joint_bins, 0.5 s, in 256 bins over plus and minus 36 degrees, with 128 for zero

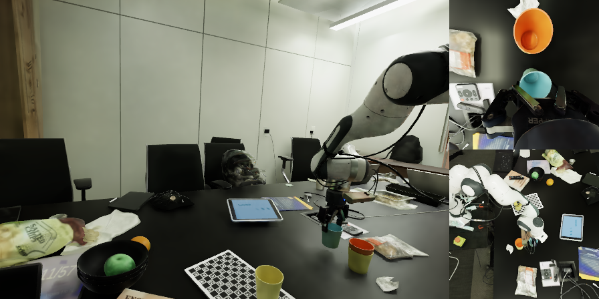R joints -9 43 -15 -101 17 141 -34, 597 -249 100, 0 0 -100, 0 100 0, 78. Camera 41 524 511, 89 -43 -13, -43 -90 6

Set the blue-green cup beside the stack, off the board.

126 138 131 132 131 134 126 110
